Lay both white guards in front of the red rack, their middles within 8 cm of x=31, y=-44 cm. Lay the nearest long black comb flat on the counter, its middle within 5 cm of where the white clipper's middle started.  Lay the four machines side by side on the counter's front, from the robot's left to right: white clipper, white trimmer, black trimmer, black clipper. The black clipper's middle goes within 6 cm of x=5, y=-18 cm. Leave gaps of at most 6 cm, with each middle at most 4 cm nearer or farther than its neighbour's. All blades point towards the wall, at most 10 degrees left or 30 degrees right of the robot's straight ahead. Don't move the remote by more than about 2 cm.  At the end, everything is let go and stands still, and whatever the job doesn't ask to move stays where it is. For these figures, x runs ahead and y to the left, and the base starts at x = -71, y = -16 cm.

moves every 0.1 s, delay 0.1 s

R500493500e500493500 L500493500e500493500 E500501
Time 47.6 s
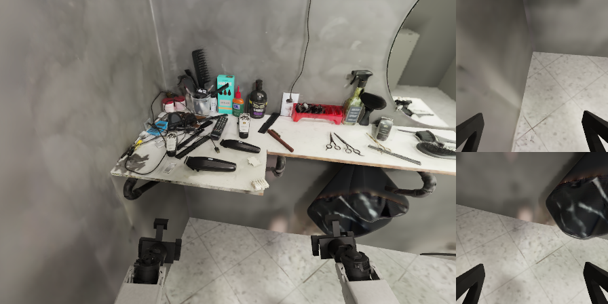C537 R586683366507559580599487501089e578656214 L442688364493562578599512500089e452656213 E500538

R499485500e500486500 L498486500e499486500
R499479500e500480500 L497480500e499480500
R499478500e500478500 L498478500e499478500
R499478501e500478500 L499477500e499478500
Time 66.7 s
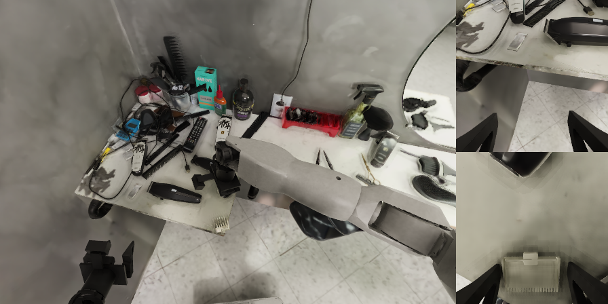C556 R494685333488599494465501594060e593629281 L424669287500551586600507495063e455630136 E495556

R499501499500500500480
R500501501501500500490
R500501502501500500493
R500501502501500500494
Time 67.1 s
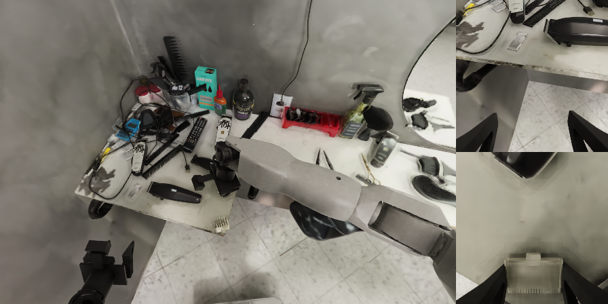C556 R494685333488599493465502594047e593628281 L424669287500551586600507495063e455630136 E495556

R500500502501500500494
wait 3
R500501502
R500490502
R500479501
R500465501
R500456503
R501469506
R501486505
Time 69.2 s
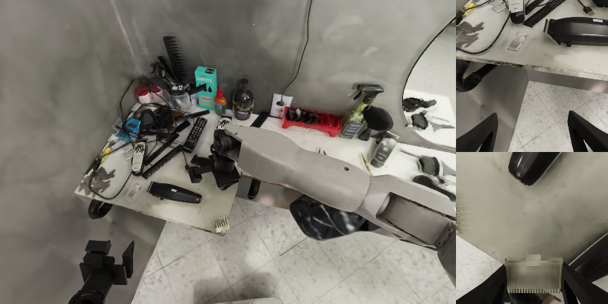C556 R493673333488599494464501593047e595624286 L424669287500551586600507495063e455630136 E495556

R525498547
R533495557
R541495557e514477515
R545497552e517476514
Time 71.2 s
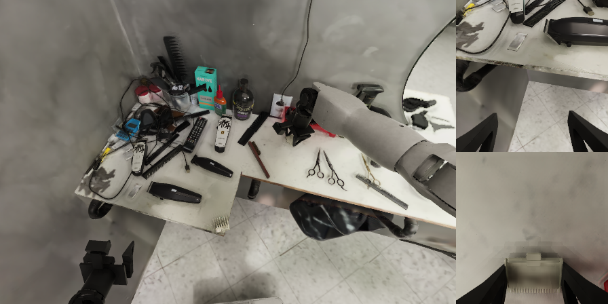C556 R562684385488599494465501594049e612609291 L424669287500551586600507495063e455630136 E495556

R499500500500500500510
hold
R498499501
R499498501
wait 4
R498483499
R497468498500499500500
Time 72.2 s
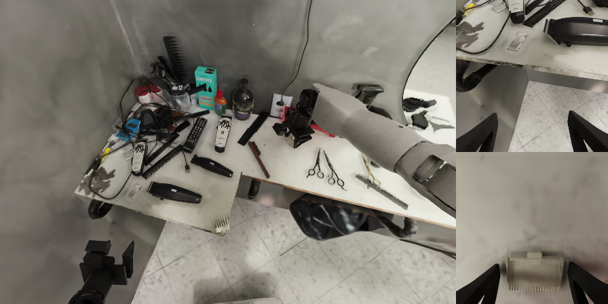C556 R562685384488599494465502594061e613609291 L424669287500551586600507495063e455630136 E495556

R484463482502490500500
R476465470503484500500
R466481454502478499500
R462496447502475498500
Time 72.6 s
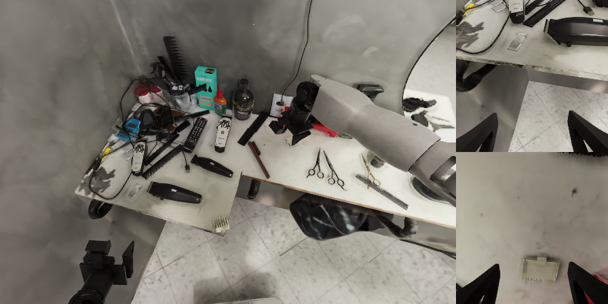C556 R554671376489599495451499587061e619606289 L424669287500551586600507495063e455630136 E495556

R458503443502473499500
R458502443501473499500
R459500446502473499500
R458498448503473499500
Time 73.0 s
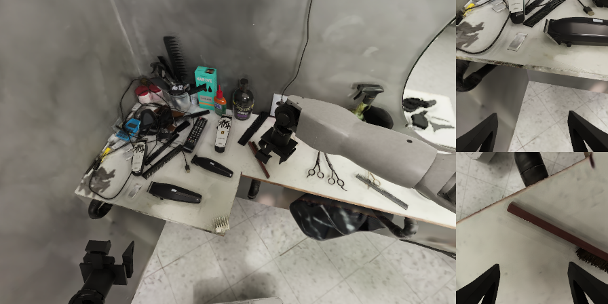C556 R537672354494600494422499563061e621608287 L424669287500551586600507495063e455630136 E495556

R457498447502473500500e494498505
R455498445502472500500e489497508
R455495449503472500500
R454492453503473500500
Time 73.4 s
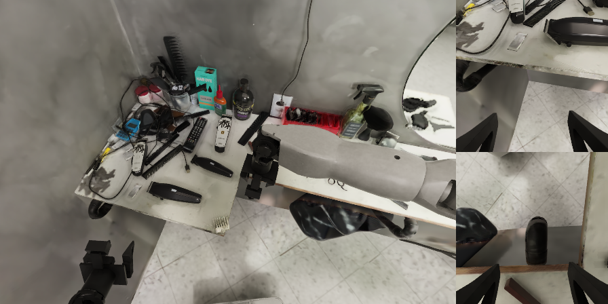C556 R521674332498600495404500528061e618609287 L424669287500551586600507495063e455630136 E495556

R454494450502473500500
R454496447502473500500
R460497453502477500500e473497514
R465497460502481500500e474494516
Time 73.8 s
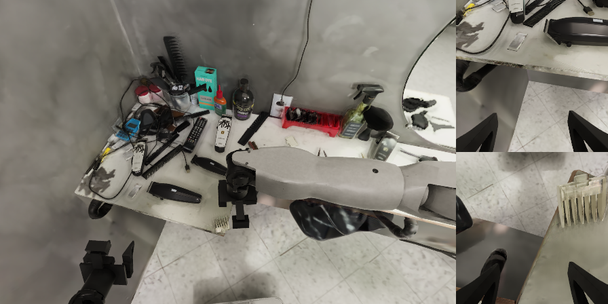C556 R503674312500600498400500491061e609611291 L424669287500551586600507495063e455630136 E495556

R476492479503488500500
R483492490502493501500
R492497493501495500500
R494498493501496500500
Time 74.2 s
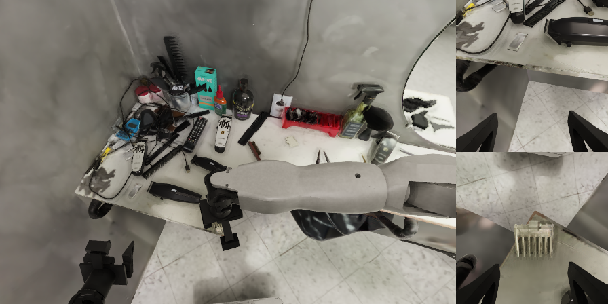C556 R494672303499600500403499475061e602611295 L424669287500551586600507495063e455630136 E495556

R497499495
R498498498e497494504
R499498500e499494504
R499497502
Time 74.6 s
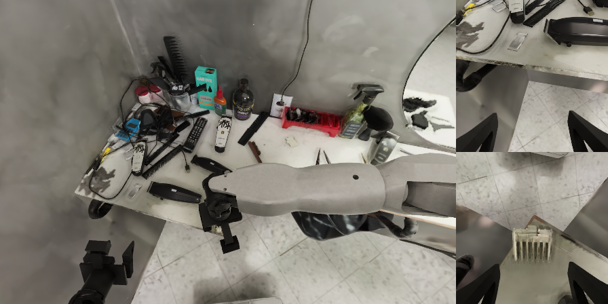C556 R494673302501600500404501472061e601610295 L424669287500551586600507495064e455630136 E495556

R499497501
R499497500
R499498499
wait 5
R500510502499501499500
R499521505499503499500
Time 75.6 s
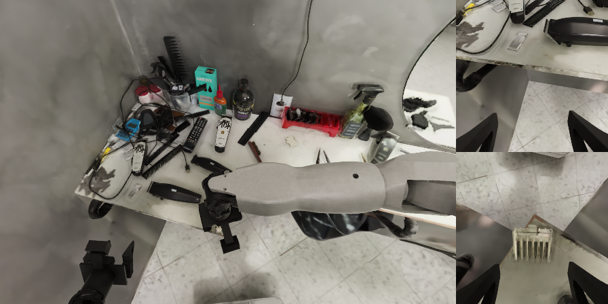C556 R493673302500600501404501472061e601610295 L424669287500551586600507495064e455630136 E495556

R499523504
R502523498
R502518497
R500515499
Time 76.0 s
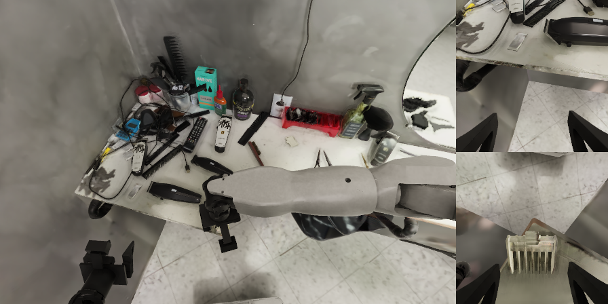C556 R493681303501600500403501475061e600612294 L424669287500551586600507495064e455630136 E495556

R500512500e499511490
R501511499e499512489
R502509496499500499475
R502504498499500499475
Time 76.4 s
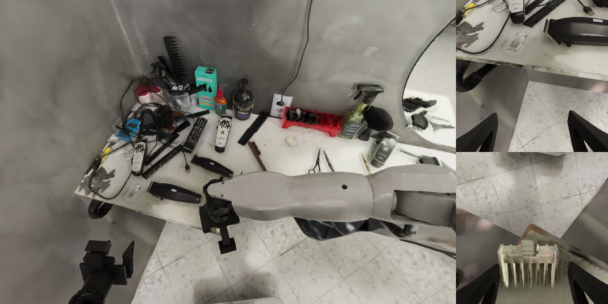C556 R493685303500600500403500475055e599616292 L424669287500551586600507495064e455630136 E495556

R501501500500500500488
R500501500500500500493
R501500500500500500493
R502500500500500500493
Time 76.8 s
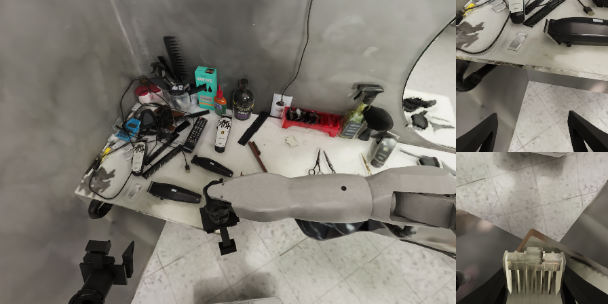C556 R493686303501600500403501475043e599616291 L424669287500551586600507495064e455630136 E495556

R501493500
R501485500
R500476500
R500469502
R500471504
R501475502
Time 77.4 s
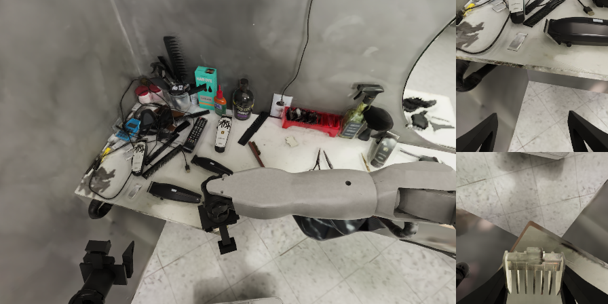C556 R492677302501600499403500474043e599614293 L424669287500551586600507495064e455630136 E495556

R501486501
R501494501e501491506
R502499501e501492505
R501498502
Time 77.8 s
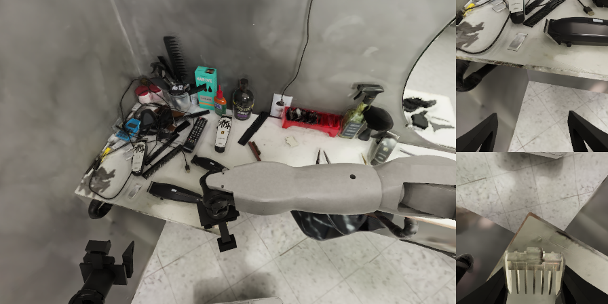C556 R492672302501600499403501474043e600612295 L424669287500551586600507495064e455630136 E495556

R501498502
R501498501
hold
hold
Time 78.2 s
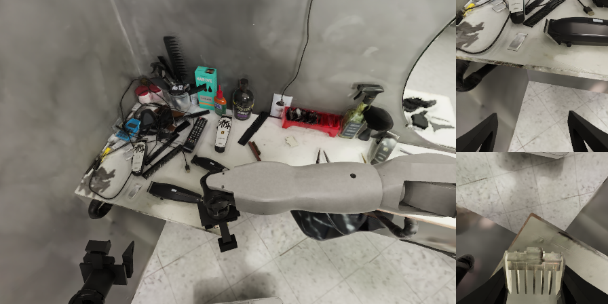C556 R493673302501600500403501474043e600611295 L424669287500551586600507495064e455630136 E495556

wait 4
R503499515500502500505
R505499529500505500500
R511498552501509499500
R514497563501511499500
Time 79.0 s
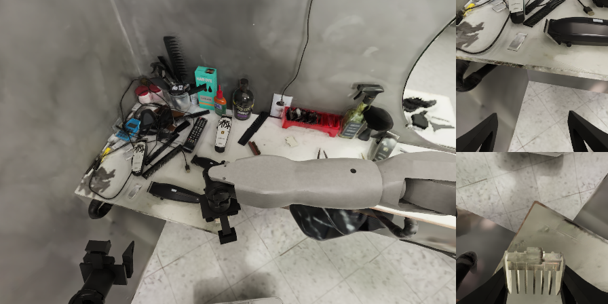C556 R494673309500600499402500479043e601609296 L424669287500551586600507495064e455630136 E495556

R515497567501511499500e502480512
R515498567500511500500e499481513
R519496567501512500500
R523497565501512499500
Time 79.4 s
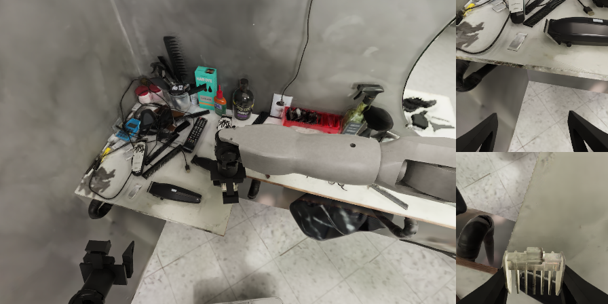C556 R500672335500600499400500496043e601603300 L424669287500551586600507495064e455630136 E495556

R534500556500513499500
R542501552500514500500
R555503541500514499500
R562504533500514499500
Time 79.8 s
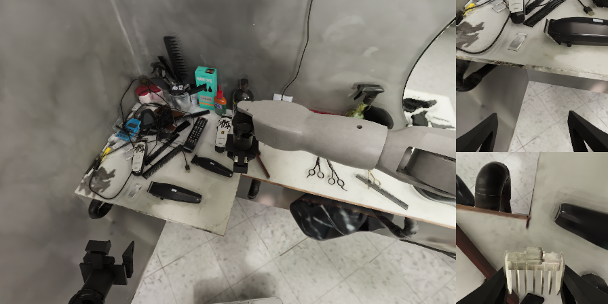C556 R513672357500600499401500514043e605600301 L424669287500551586600507495064e455630136 E495556

R568504523500514499500
R569504517500514499500
R569506513499513499500
R566507511499512500500
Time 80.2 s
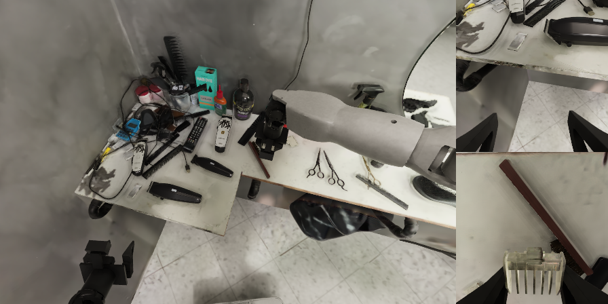C556 R539672367500600500405500532043e617597296 L424669287500551586600507495064e455630136 E495556

R548516508500509499500
R530525504500506499500e507510489
R510525500e497513493
R497525493
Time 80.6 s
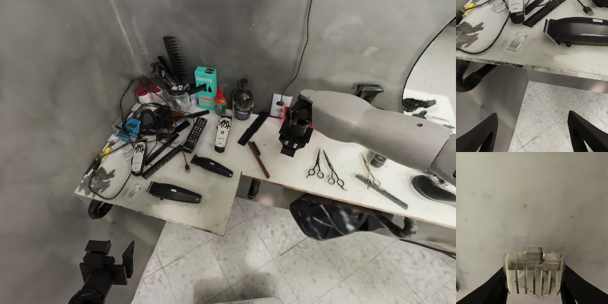C556 R558678371501600501410501544043e625597291 L424669287500551586600507495064e455630136 E495556

R494517494
R496511498
R500506499500499500515
R501503499500499500515
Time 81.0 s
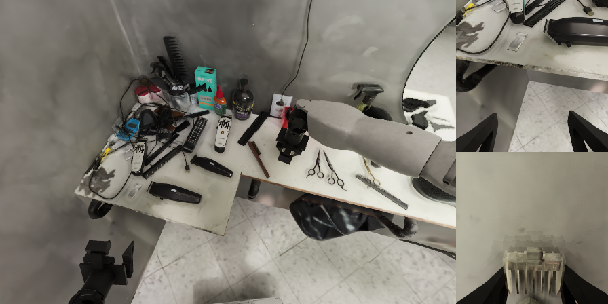C556 R556684369500600500410500544046e624600290 L424669287500551586600507495064e455630136 E495556

R500501499499499500510
R499501498
hold
hold
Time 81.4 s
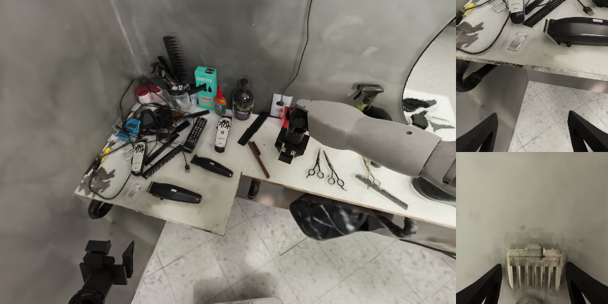C556 R556685370500600500410500543057e623600290 L424669287500551586600507495064e455630136 E495556

hold
hold
hold
hold
hold
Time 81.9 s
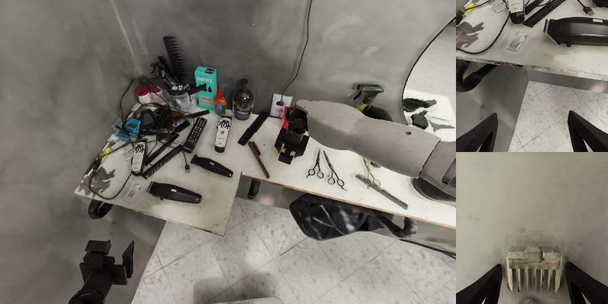C556 R556685369500600499410501543057e624600290 L424669287500551586600507495064e455630136 E495556

hold
R501484500
R501469500
R487454497502495501500
R479444497504490501500
R458461487504481502517
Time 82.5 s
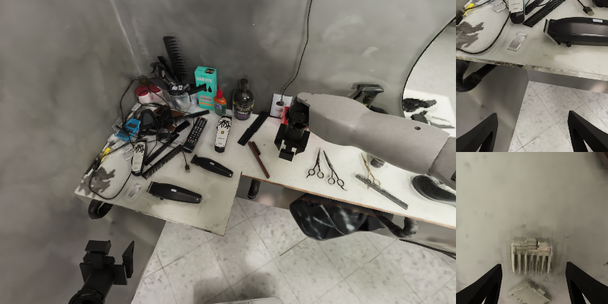C556 R553674367501600499408501538057e625598291 L424669287500551586600507495064e455630136 E495556

R445481480504474502517
R436493474504471502509
R434497470503470503500
R438493475504471503500e475508509
